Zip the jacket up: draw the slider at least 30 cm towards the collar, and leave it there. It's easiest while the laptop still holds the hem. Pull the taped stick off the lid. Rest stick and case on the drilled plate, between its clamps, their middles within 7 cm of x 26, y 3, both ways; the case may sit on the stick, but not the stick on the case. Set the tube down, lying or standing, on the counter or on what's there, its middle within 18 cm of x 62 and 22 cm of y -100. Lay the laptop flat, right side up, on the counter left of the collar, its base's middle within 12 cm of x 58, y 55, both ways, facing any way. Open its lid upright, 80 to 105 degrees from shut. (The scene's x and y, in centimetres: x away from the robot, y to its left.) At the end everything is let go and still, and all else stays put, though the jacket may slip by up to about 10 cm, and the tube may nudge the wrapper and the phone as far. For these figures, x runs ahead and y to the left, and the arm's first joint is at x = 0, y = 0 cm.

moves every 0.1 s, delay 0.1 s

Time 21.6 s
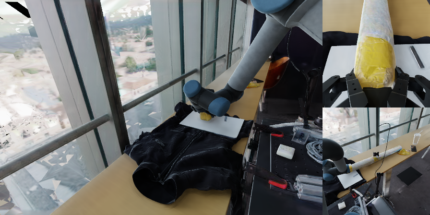C524 R558607452539574554581500441055

R517493527500499500490
R524492539500498500490
R529493550500497500490
R530495551501497500490
R530497552501497501490
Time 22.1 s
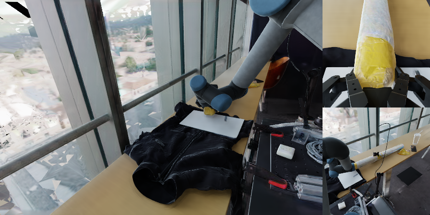C524 R568606469538575555583499444055

R530497552501497501490
R530497553501496501490
R530497553501496500490
R528499548501497500490
R525501543
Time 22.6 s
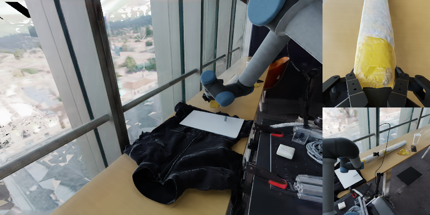C524 R583606492535575556586499448055

R517503531
R512503524
R505501512501499500530
R503500507501499500530
R500500502500499500530
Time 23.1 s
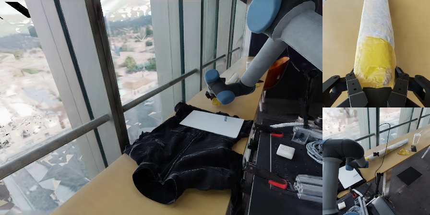C524 R588607501534574557586500449064

R500500501500500500522
R500500501500500500509
hold
hold
hold
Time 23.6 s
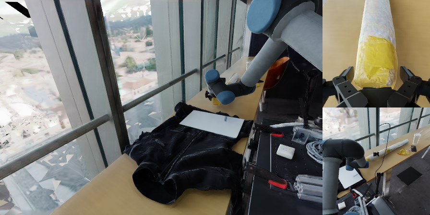C524 R588607501534574557586500449085

hold
R496491493
R492482487
R484464470499500501500
R478453459498500502500
R480457440488498507460
R486469431479496512460
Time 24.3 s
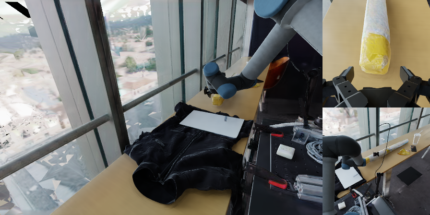C524 R582594487532578554586499450083

R493481422470494516460
R495485421469494517461
R497493421469494516476
R498499423471495515486
R501510446481497510500
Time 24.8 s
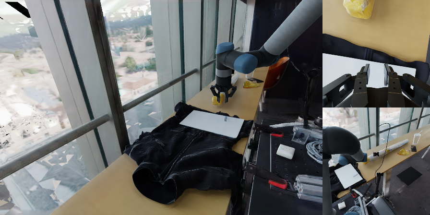C524 R579590451506599511591499459028

R503518468491499505500
R503514489
R501506494
hold
hold
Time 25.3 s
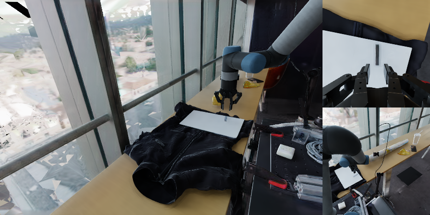C524 R580595443501600503591500459028

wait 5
R500509500
R500518501
R500533501
R501542501
R501536500
R501524500
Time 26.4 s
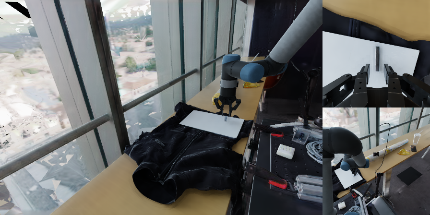C524 R580608443501600503591500459028

R501510500
R501506500
R501503500500501500473
R501503499500501500473
R501502499500501500475
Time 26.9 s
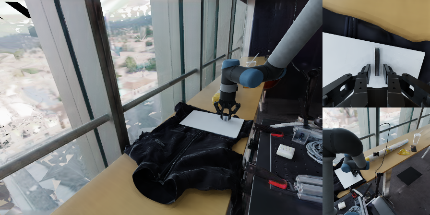C524 R580610443501600503591500459011

R500501500500500500490
R500501500499500500490
R500501500499500500490
hold
hold
hold
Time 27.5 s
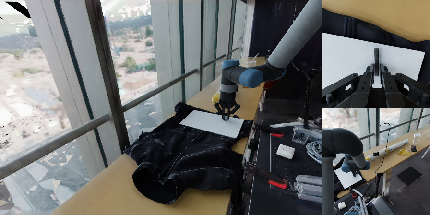C524 R580610443501600503591500459010

R500495499
R500490499
R497470495
R494453492
R492437482501498500490
R492435474501495500490
R497450455501487500490
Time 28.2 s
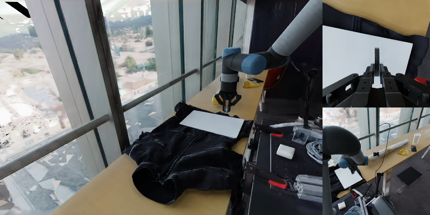C524 R578590437502600502592499461010

R503468441500481500490
R508487430500476500490
R508492429500476500490
R508497428500475501490
R509496428500475501490
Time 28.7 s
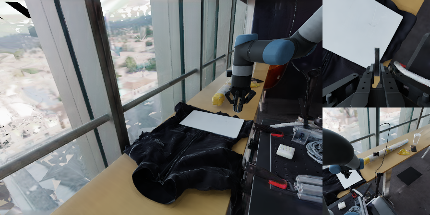C524 R581583407501600502600499494010

R509497429500475501490
R509497429500475500490
R509498429500475500490
R509498428500474500490
R509498428500475500490
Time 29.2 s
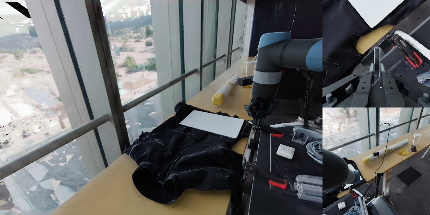C524 R586583374500600500594499534010

R509498428500475500490
R509505433500477501490
R509513438500478501490
R505529461500486500490
R502539482500493500490
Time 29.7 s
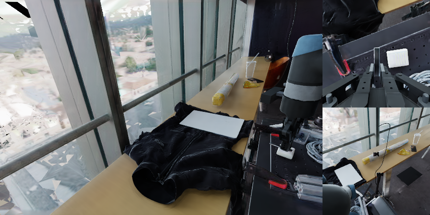C524 R590587345500600500577500564010

R500535498
R500522499
R500508500
R500503499
R500500500501500500515
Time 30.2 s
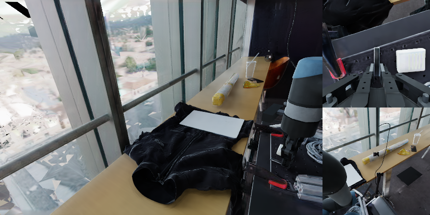C524 R590597345500600499576500565010

R500500500501500500515
R500500500500500500515
R500499500500500500506
hold
hold
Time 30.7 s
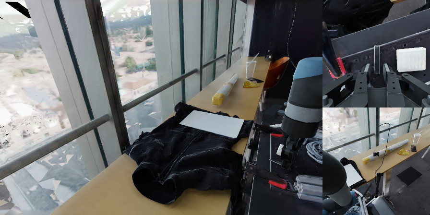C524 R590597344500600500576500565026

hold
hold
R499489501
R498479501
R489463516503499498514
R482456529505497496514
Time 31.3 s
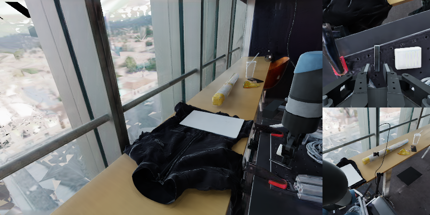C524 R589591345501600500576499565028

R472468550508495493513
R468487559509494492500
R464502566510494490500
R464503565511493490500
R464503565511493490500
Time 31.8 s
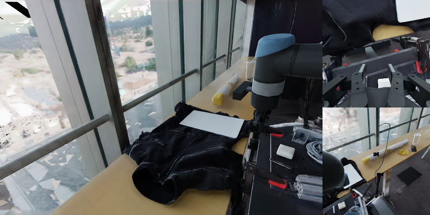C524 R575583372513598516568480570040

R464504566511493490500
R464503566511493490500
R464504566511493490500
R465510564510494491500
R465517563509494491500
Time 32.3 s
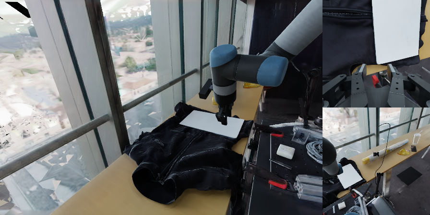C524 R558584402525590534556457571040

R468532555506496494500
R470542548503497496500
R479541532
R486531522
R495516509
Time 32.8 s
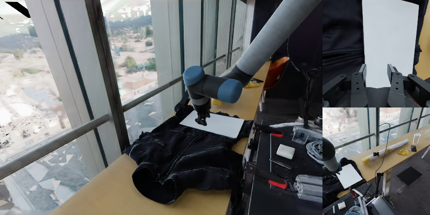C524 R546599421529587541550450571040

R498508505
R501502501
R501502501
R501502501
hold
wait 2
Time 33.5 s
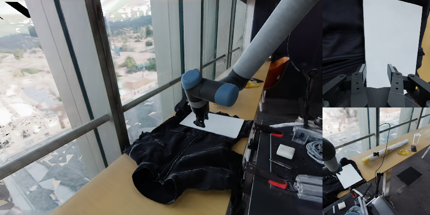C524 R546601422529587540550450571040

hold
R500505500
R500509500
R501518501
R502523501
R502522501
R501516500
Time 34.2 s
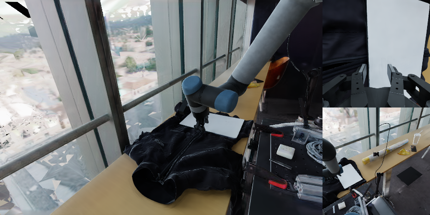C524 R546609423529587540550450571040

R503508503
R505503506
R506498508
R506497507501500499500
R504488505504500497500
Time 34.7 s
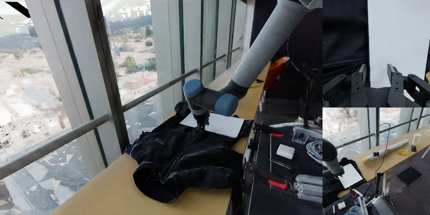C524 R548610425529587541550450571040

R503479503507500495500
R502469502510500493500
R502463503513500491500
R501465503512500492500
R501470504510500494500
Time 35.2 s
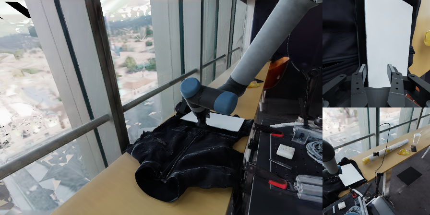C524 R550599426539576553543434562040

R500482502505500497500
R499489501503500499500
R498495500
R498495501
R499495500
